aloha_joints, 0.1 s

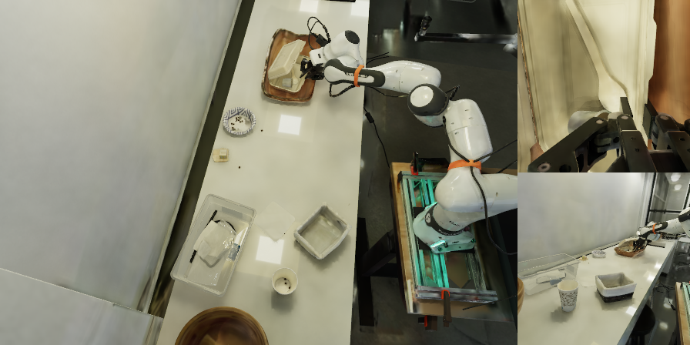R joints -83 80 49 -54 -38 143 -122, 498 -716 57, 46 -17 -87, -82 30 -49, 16. Camera 626 456 1303, 3 -46 -89, -100 -8 0
[-1.456, 1.389, 0.850, -0.948, -0.662, 2.493, -2.133, 0.18]

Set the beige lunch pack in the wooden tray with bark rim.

[-1.444, 1.416, 0.844, -0.900, -0.643, 2.485, -2.147, 0.19]
